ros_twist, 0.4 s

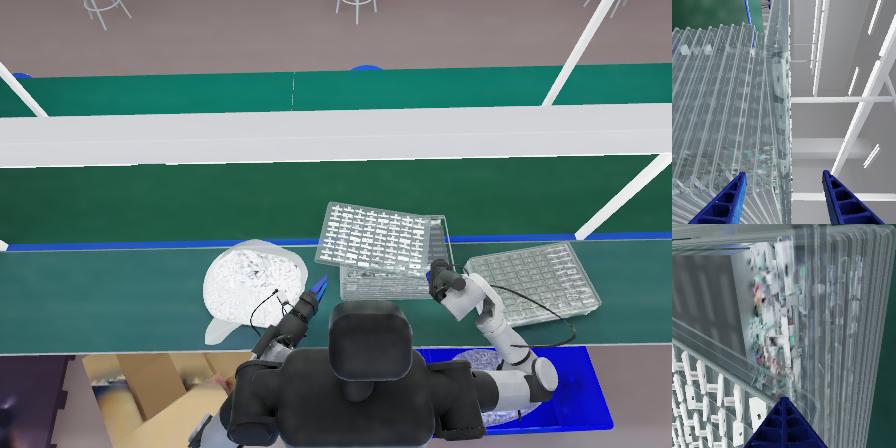R 389 -265 195, 57 5 -82, -82 4 -57, 0. L 375 78 185, 87 -50 -3, 3 -1 100, 51. Camera -106 25 1378, 51 1 -86, -1 -100 -2

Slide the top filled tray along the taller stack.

right_twist: {linear: {x: 0.010, y: -0.080, z: 0.007}, angular: {x: 0.00, y: 0.00, z: 0.00}}
right_gripper: {position: 0.000}
left_twist: {linear: {x: 0.077, y: -0.011, z: 0.001}, angular: {x: -0.01, y: 0.00, z: -0.06}}
left_gripper: {position: 0.050}
